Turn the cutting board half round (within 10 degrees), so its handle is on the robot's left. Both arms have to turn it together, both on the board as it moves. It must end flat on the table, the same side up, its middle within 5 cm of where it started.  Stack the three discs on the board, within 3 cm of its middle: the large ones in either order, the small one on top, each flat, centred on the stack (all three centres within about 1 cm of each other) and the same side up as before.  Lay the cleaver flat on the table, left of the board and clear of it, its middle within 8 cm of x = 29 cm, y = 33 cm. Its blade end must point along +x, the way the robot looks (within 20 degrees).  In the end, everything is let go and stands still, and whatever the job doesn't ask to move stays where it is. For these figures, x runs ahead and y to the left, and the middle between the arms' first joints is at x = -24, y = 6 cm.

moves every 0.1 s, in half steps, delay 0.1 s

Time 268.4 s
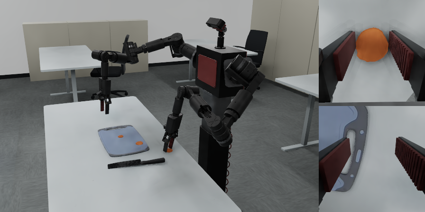C521 R410691726495600496440500580057e453615798 L512716648482598513559500581043e563645567

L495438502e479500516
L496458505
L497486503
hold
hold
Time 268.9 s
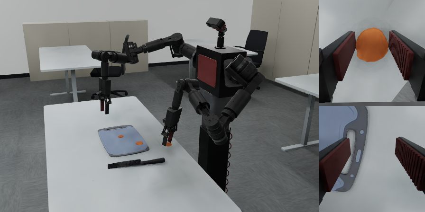C521 R410691726495600496440500580057e453615798 L510707648481597513559500581043e560644569

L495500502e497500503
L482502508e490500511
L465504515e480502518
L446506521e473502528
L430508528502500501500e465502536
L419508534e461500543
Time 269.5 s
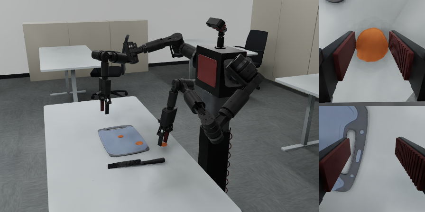C521 R410691726495600496440500580057e453615798 L502709651482598513559500581043e556644574

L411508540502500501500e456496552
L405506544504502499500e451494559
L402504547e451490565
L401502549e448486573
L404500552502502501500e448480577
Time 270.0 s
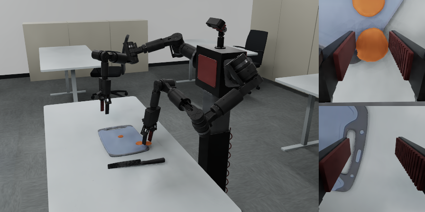C521 R410691726495600496440500580057e453615798 L479711661482597515560499580043e544643588

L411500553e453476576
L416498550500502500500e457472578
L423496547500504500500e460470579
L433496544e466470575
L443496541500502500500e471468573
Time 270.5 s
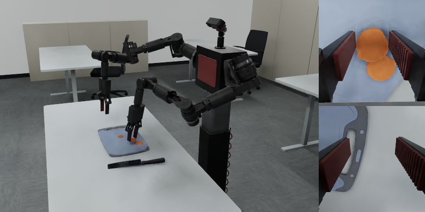C521 R410691726495600496440500580057e453615798 L457711672483597516562499578043e533637607

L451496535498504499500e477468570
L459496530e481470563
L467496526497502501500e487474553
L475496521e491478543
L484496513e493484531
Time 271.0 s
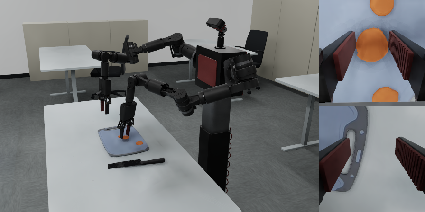C521 R410691726495600496440500580057e453615798 L446711679483597515564500577043e528630621

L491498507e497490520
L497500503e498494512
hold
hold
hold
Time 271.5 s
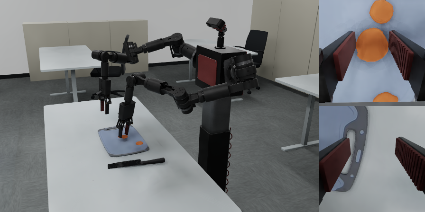C521 R410691726495600496440500580057e453615798 L445711681483597514564500577043e527629625

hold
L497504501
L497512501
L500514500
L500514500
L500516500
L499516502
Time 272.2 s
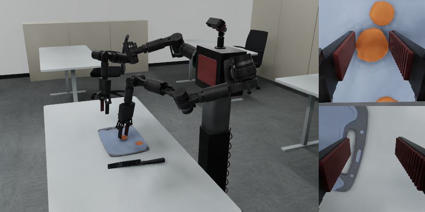C521 R410691726495600496440500580057e453615798 L444713681483597515564500577043e528629626

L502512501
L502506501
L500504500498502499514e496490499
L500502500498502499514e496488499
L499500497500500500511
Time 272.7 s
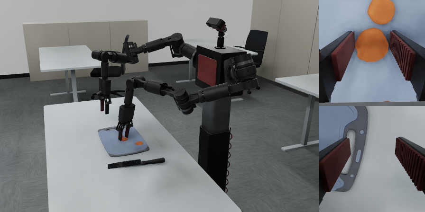C521 R410691726495600496440500580057e453615798 L445716682483598514565500576049e528629626

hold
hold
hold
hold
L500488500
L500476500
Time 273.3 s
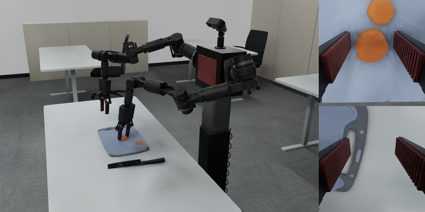C521 R410691726495600496440500580057e453615798 L444715682483597515565500576055e527628626

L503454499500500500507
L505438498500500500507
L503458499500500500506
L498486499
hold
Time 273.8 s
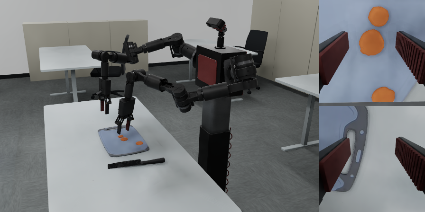C521 R410691726495600496440500580057e453615798 L444705682483597514565500576060e526625624

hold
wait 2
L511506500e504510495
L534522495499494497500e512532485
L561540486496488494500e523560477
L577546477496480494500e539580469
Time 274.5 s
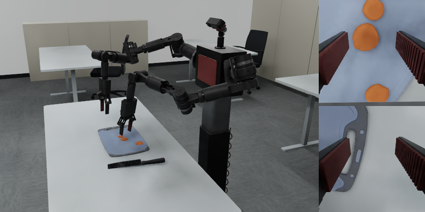C521 R410691726495600496440500580057e453615798 L449708681484598513562499578060e528630622

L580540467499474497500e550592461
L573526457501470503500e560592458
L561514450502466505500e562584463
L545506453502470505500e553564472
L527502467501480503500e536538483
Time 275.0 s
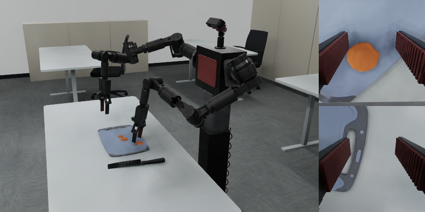C521 R410691726495600496440500580057e453615798 L466714671481598508539500592060e540649614

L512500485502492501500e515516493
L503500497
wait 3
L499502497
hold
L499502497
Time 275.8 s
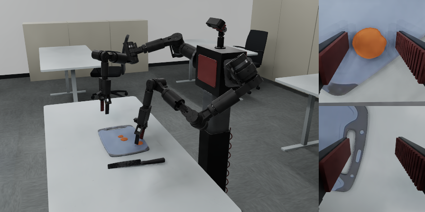C521 R410691726495600496440500580057e453615798 L469714668480598508533499594060e544653612

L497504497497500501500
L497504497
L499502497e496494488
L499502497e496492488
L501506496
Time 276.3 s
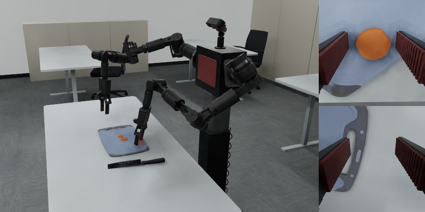C521 R410691726495600496440500580057e453615798 L468715667479598506532501595060e544653611

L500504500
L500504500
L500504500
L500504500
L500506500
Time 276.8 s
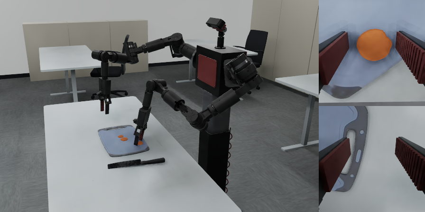C521 R410691726495600496440500580057e453615798 L468716667479597507533501595060e544653610

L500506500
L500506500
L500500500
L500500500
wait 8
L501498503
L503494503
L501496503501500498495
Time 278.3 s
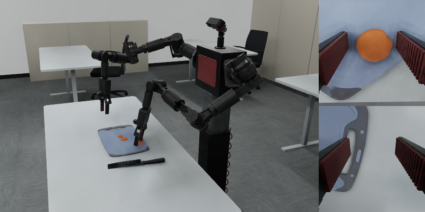C521 R410691726495600496440500580057e453615798 L468716667479597507532501595061e544653610

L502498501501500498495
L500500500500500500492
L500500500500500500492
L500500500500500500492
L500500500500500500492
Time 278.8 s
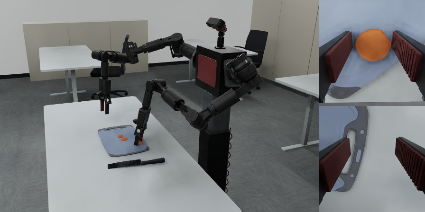C521 R410691726495600496440500580057e453615798 L468716667479597507532500595050e543653610

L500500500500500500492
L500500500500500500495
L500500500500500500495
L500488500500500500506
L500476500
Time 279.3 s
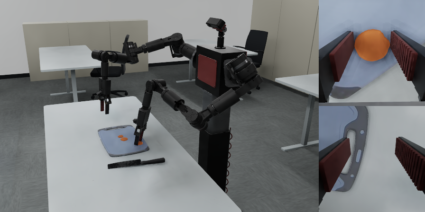C521 R410691726495600496440500580057e453615798 L468716667479598507532500595047e543652610

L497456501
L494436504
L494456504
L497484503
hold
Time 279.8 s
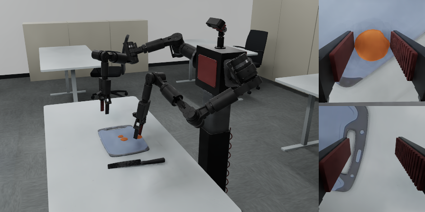C521 R410691726495600496440500580057e453615798 L467706668479597507533501594047e539648611

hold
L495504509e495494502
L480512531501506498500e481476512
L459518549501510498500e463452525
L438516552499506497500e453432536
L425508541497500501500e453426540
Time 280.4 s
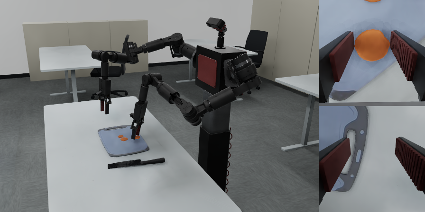C521 R410691726495600496440500580057e453615798 L462709674481598508536499593047e535643614

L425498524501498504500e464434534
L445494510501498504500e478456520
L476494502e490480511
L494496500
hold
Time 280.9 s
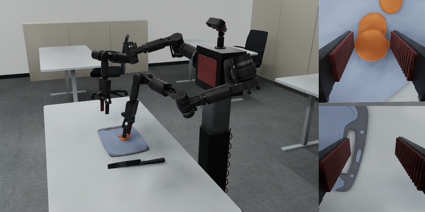C521 R410691726495600496440500580057e453615798 L450709678479597508535500594047e529631620

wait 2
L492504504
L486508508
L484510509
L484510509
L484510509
